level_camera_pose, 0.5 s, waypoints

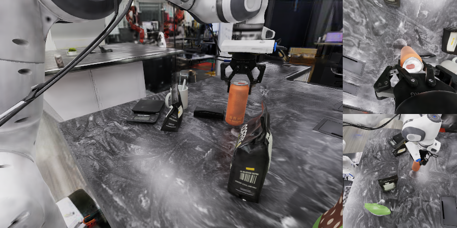R 232 233 628, -1 100 -1, -92 -1 40, 66. Camera 377, -2 45 89, 100 3 0
R558558407499600499408499540066

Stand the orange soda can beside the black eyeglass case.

R559563409500600500408500540088
